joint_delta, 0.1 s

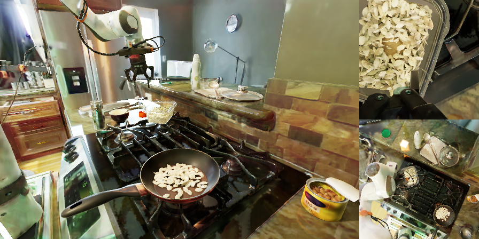R joints 10 8 24 -107 -13 113 -22, 512 291 222, 5 -12 -99, -87 49 -10, 60. Camera 197 -540 373, 50 79 -35, 84 -54 -1

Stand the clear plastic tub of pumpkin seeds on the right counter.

R485473489471534519539501
